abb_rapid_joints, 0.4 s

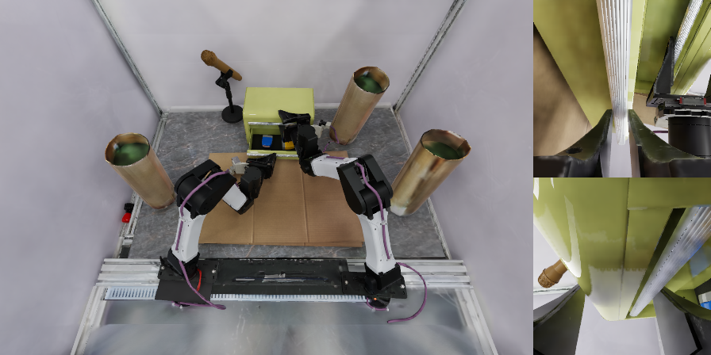R joints 30 131 83 45 14 90, 561 17 155, 96 29 -7, -7 -2 -100, 64. L joints -35 123 43 71 -26 -95, 438 49 69, 98 -15 -15, 15 -1 99, 13. Camera -98 6 853, 49 7 -87, 8 -100 -3
T_ROB_R: MoveAbsJ [29.7,131.2,82.6,44.7,13.8,90.1], vmax, fine, tool0;
T_ROB_R: g_MoveTo 63.9;
T_ROB_L: MoveAbsJ [-35.4,123.0,43.0,70.9,-25.7,-94.5], vmax, fine, tool0;
T_ROB_L: g_MoveTo 12.8;

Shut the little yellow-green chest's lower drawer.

T_ROB_R: MoveAbsJ [30.0,130.4,82.3,42.6,15.1,90.9], vmax, fine, tool0;
T_ROB_R: g_MoveTo 23.5;
T_ROB_L: MoveAbsJ [-35.4,122.6,42.8,70.9,-26.5,-94.1], vmax, fine, tool0;
T_ROB_L: g_MoveTo 0.0;
